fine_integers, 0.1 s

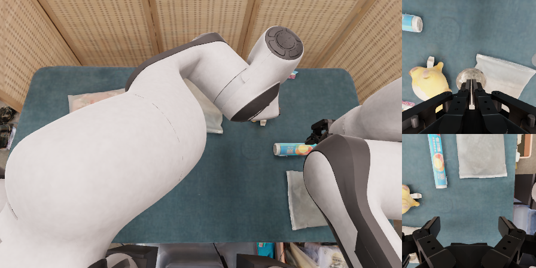R 335 -243 321, 2 1 -100, -100 -2 -2, 85. L 511 -85 237, 15 5 -99, -25 97 1, 2. Camera 166 25 866, 37 0 -93, 8 -100 3
33500,-24292,32051,-22307,21840,-187,8494,51105,-8458,23730,-3679,29605,418,234

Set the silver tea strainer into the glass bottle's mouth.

33503,-24292,32051,-22307,21840,-188,8494,50630,-5268,24562,-3672,29597,374,0
